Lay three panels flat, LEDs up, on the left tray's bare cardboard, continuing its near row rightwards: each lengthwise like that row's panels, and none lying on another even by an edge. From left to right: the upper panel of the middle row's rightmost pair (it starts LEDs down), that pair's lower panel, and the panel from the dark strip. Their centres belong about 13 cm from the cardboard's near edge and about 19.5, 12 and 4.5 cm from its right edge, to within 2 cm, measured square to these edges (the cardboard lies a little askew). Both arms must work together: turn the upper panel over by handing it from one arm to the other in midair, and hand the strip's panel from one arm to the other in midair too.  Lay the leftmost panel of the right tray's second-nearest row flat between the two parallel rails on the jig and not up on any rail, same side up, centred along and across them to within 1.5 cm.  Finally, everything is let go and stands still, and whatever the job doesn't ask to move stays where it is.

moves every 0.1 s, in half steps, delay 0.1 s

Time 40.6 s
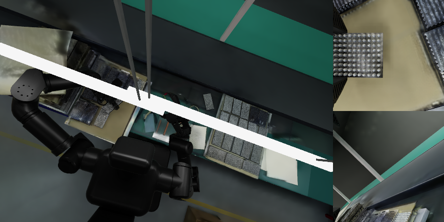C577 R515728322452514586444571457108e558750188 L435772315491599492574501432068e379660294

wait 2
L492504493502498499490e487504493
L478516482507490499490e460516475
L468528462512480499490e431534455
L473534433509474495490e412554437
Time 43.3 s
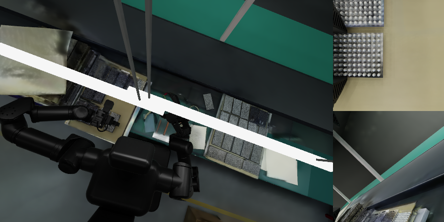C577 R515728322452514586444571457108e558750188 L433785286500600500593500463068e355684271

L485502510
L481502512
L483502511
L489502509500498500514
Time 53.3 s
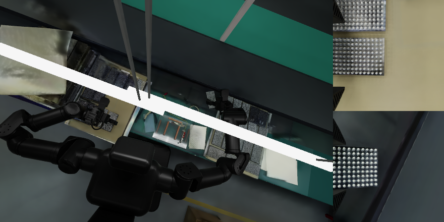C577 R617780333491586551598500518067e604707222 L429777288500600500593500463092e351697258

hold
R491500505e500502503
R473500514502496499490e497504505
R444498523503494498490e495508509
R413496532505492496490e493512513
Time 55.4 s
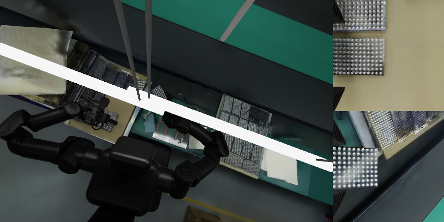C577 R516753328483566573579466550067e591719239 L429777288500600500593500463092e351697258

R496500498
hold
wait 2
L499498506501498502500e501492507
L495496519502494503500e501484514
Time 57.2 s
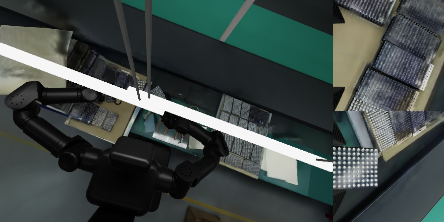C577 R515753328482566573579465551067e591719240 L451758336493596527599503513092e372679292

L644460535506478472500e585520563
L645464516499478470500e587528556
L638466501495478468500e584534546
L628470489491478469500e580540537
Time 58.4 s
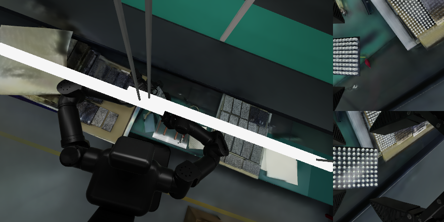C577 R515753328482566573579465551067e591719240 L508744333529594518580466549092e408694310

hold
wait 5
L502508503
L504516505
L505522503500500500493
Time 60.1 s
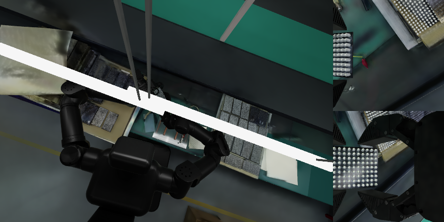C577 R515752328482566573579465551067e591718240 L510751335529594518580466550068e410697309

L502500499500500500485
L502500499501500502485
L500500500501500502485
R500500500498500501515
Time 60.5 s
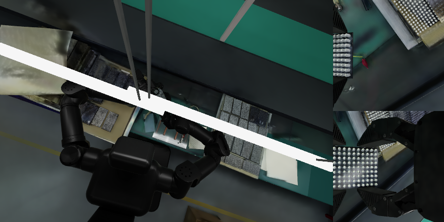C577 R515752328482566573579465550067e591718240 L510751335529594518580466550068e410697310

R500500500498500501515
R500500500500500500513
R501500502500500500506
hold
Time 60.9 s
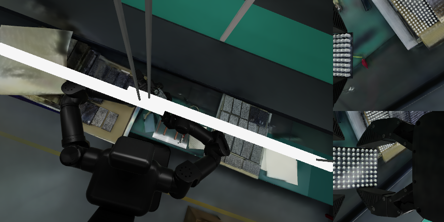C577 R515752327482566572579466551081e592718240 L510751335528594518580466550068e410697310

hold
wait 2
R502490493 L498492504
R505480486 L493484508
R503482490 L493486508
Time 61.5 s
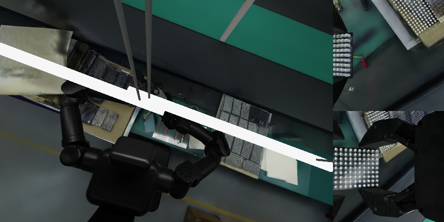C577 R516751326482567572579466551081e592717240 L510750336528594518580466550068e409696310

R503482490 L493484511
R503480485 L493480511
R504484492 L496484511
R503482490502500499494 L495484509e492504499
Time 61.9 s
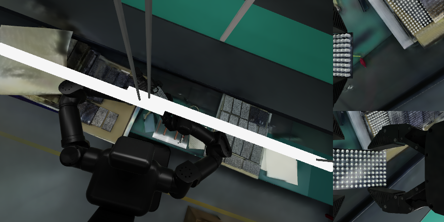C577 R516748324482567572579466551081e593716240 L509747337528594519580466550068e408695310

R503478485502500499494 L490482510e490502497
R501484492502500499495 L495486509
R502494499 L498494504
Re504492499
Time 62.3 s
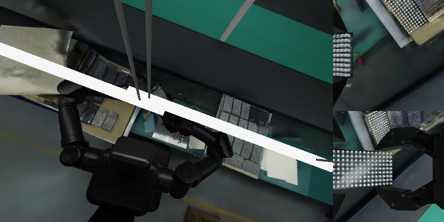C577 R517745322483566573579465550076e594714240 L507745339528594519580466550068e407695309

hold
hold
R498502497
hold
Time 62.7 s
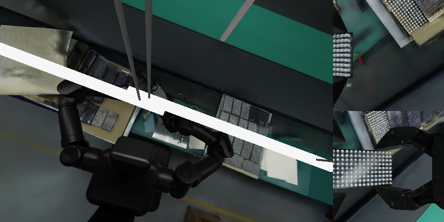C577 R517745322483566573579465550076e594713240 L507745339528594518580466550068e407695309

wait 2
L499504498500502500490e494502499
L489512493500508503490e489502499
L480526485499514508490e481502495
L470538475497520512490e475502494
L459548464495526517490e468502492
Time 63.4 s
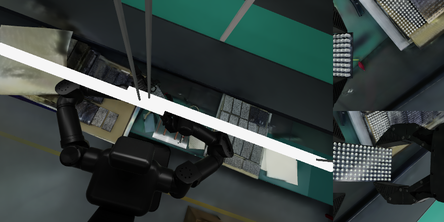C577 R517745322483566573579465551076e594713240 L504748336525596515586471542068e403695308

L445556456494530518490e460500488
L438562447492534519490e456500486
L430562440490536520490e454500483
L421560432488540520490e452500481
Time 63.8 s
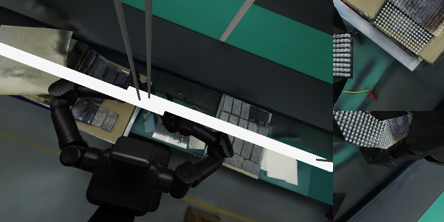C577 R517745322483566573579465550076e594713240 L492760326515599505597485521068e395695306

L415558424484540518490e450500478
L412554419482538516490e450500475
L410548418482538516490e453500476
L412538417483538514490e457500475
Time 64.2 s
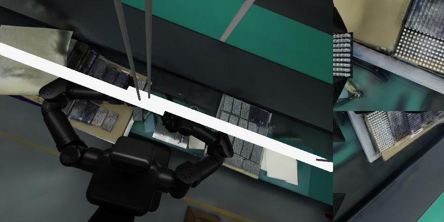C577 R517745322483566573579465550076e594713240 L474771310502600491600498493068e385695301

L419530419480534510490e459500474
L425524424481530508490e463500476
L435518434484526505490e467498477
L446512444485522504490e475498481
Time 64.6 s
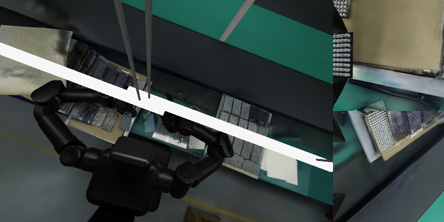C577 R517745322483566573579465550076e594713240 L458776295493597479595501470068e378695297

L460506458490516503490e482500486
L476504476494508502490e488500491
L492502486e495500497
L497502492
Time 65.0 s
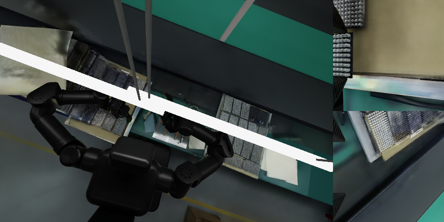C577 R517745322483566573579465550076e594713240 L453776289490596475593500464068e375694294

L499502496
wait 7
L500508500
L500518500
L500524500
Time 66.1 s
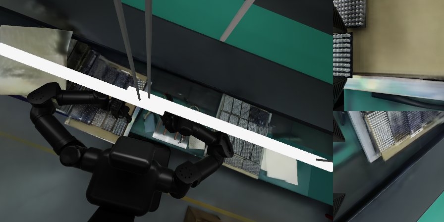C577 R517745322483566573579465550076e594713240 L453778289490596475593500463068e375694295

L500524500e509490508
L500524500e510486510
L498522504
L494516505
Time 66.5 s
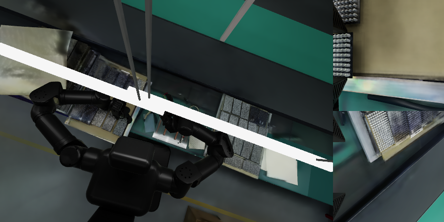C577 R517745322483566573579465550076e594713240 L453783289490596475593500463068e376694295

L489512506
L487508505
L488506504
L492502503500500500514e498486501
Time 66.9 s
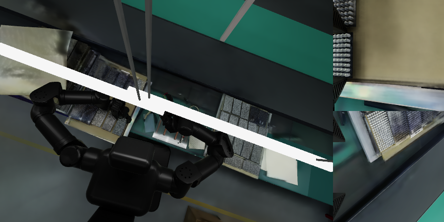C577 R517745322483566573579465550076e594713240 L451785289490596474593500463068e376694295

L495502504500500500507e501486504
L494502505501500502505
L498502504
L497502502
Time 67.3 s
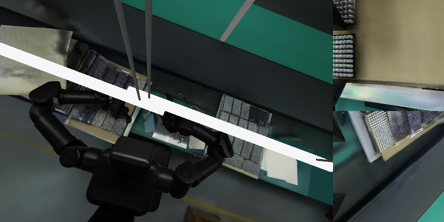C577 R517745322483566573579465550076e594713240 L451785289490596474593500463074e376692295

L497502502
L497488502
L497476502
L503480500
L506480501500500497526
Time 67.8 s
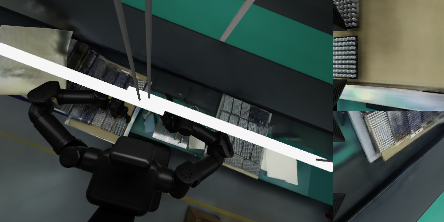C577 R517745322483566573579465550076e594713240 L450782290489596475593501463074e375691295

L503474500499500498526
L503480500500500500520e504474505
L504478502502500499508e504470505
L502472499
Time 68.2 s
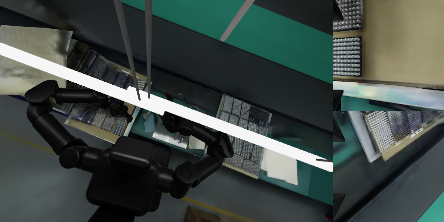C577 R517745322483566573579465550076e594713240 L450778290489596475593501463100e375688295

L503480500
L502480499
L502474499
L506480501e502476503
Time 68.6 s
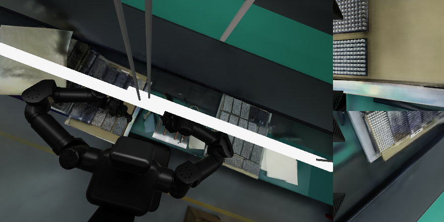C577 R517745322483566573579465550076e594713240 L450774290489596475593501464100e374685295

L504478499e505472503
L502472499
L503480500
L503492500
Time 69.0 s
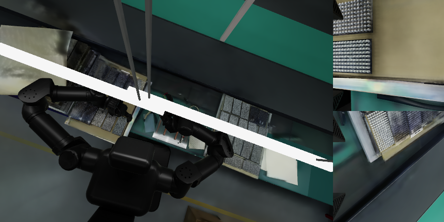C577 R517745322483566573579465550076e594713240 L450770290490596475593501464100e374682295

L502498499
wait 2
R513508500496500498500e505494496
R548532496488504491500e519476488
R604562490478512482500e534452478
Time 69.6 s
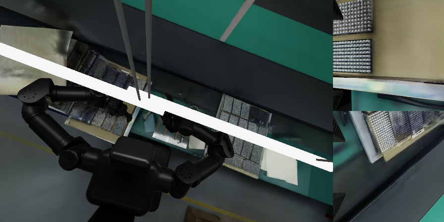C577 R520748322485569570579466551076e597710238 L451770290490596475593500463100e374682295

R661584478467520475500e546430464
R717588460458530472500e552416447
R758576430455542475500e550410425
R780558397454556483500e544410404
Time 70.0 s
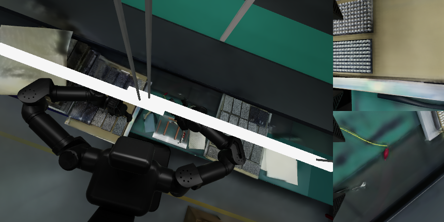C577 R560765312509587548582466546076e605696227 L451770290490596475593500463100e374682295

R776542360455566495500e534420384
R750526330461574505500e521436372
R703520311470578516500e506456365
R647520311478576524500e493476371
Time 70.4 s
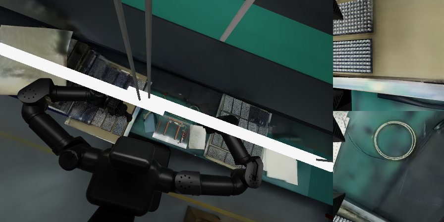C577 R609773279520597512597479508076e610684205 L451770290490596475593500463100e374682295

R595524326487568528500e484494383
R551526361494558528500e479508405
R522522402497544525500e481514431
R507514444500526516500e488512461
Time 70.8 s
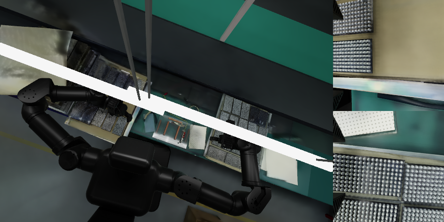C577 R621778250503600500595498469076e607682185 L451770290490596475593500463100e374682295

R504506479501510504500e495506484
hold
hold
hold
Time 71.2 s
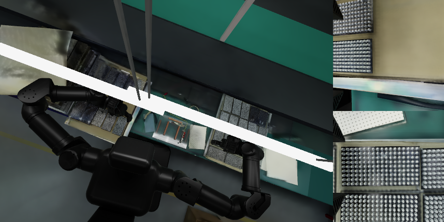C577 R622778247500600500594500465076e606683182 L451770290490596475593500463100e374682295

hold
R498508497
R496514495
R496518495
R498520497
R498520497
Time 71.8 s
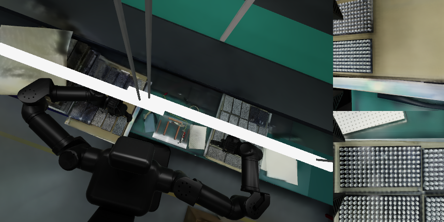C577 R621781247501600501593500464076e606684181 L451770290490596475593500463100e374682295

R498522497
R499516498
R499510498
R498506501
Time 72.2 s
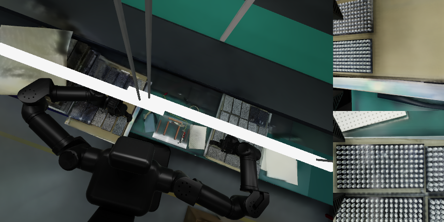C577 R621784246501600501593500465076e606684182 L451770290490596475593500463100e374682295

R497504500
R497504500
hold
R497502500498498501476
